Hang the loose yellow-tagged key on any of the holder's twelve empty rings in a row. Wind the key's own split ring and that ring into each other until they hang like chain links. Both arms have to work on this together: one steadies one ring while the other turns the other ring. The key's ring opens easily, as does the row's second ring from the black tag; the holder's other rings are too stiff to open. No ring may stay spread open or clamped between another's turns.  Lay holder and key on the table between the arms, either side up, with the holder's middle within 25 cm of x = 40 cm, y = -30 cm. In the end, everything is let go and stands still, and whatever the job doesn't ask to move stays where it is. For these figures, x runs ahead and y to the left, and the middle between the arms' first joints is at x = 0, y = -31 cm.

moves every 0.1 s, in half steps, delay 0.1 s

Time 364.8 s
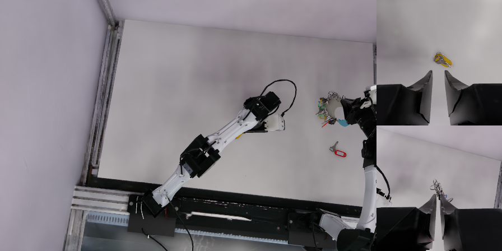C577 R627767338477537590597500525002 L553829326517599498496498400018

hold
hold
hold
hold
hold
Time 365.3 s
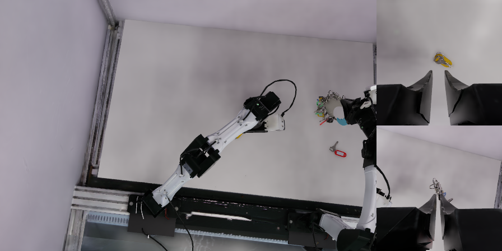C577 R626767338477537590597500525002 L553829326517599498496498400018

hold
hold
hold
hold
hold
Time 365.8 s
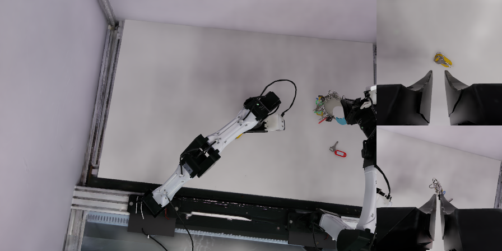C577 R626767338477537590597500525002 L553829326517599498496498400018

hold
hold
hold
hold
hold
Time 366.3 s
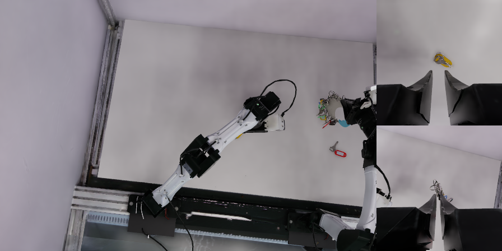C577 R626767338477537590597500525002 L553829326517599498496498400018

hold
hold
hold
hold
hold
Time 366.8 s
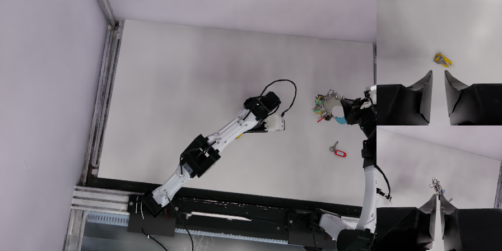C577 R626767338477537590597500525002 L553829326517599498496498400018

hold
hold
hold
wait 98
L502504498508500501500
L506506497515498505500
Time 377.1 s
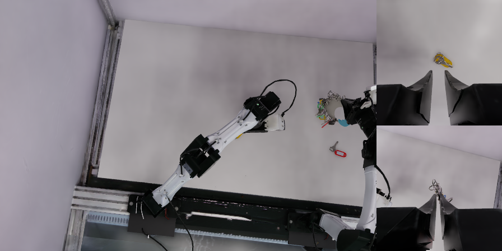C577 R627766338477537590597500525002 L553829326517598498496498400018

L508512495525496507500
L507510493531494511500
L508506495539492512500
L511494505547490509500
L511486511551488509500
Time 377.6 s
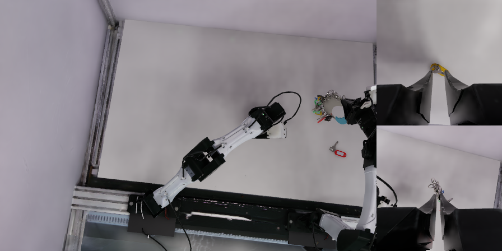C577 R627766338477537590597500525002 L556836323510599510494511401018

L510484515555486508500
L510486515555486508500
L504488516553484509500
L500482516543486506500
L500482518541486504500
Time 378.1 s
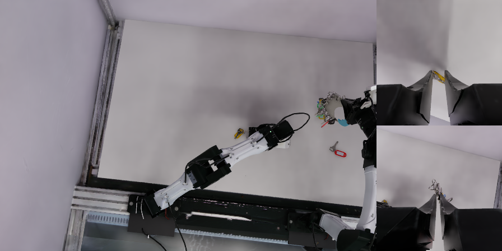C577 R627766338477537590597500525002 L559839322504595532494532406018

L496486517539486506500
L493490513535488506500
L493496509533488507500
L493502507533490509500
L489504507527490507500
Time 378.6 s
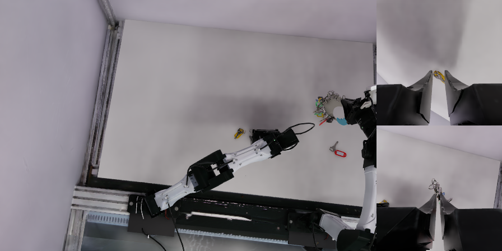C577 R627766338477537590597500525002 L562837323502588547496548412018

L485506510521490508500
L481508508513492507500
L479510508511492507500
L481512506509494507500
L481512506509494507500
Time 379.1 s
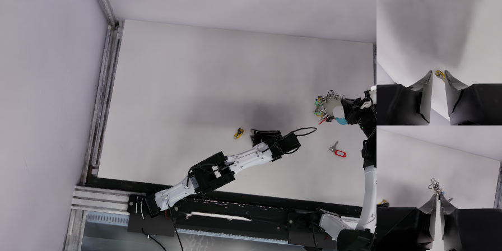C577 R627766338477537590597500525002 L562837324501584554498554416018

L482510504507494507500
L488506503504496504500
L494504503
L498504500
hold
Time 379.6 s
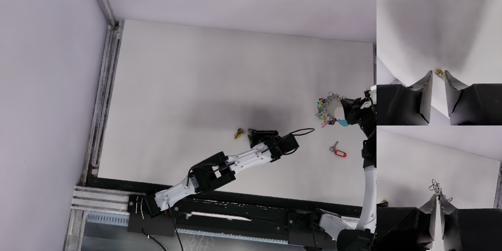C577 R627766338477537590597500525002 L560838324497583556498556417018

hold
hold
hold
hold
hold
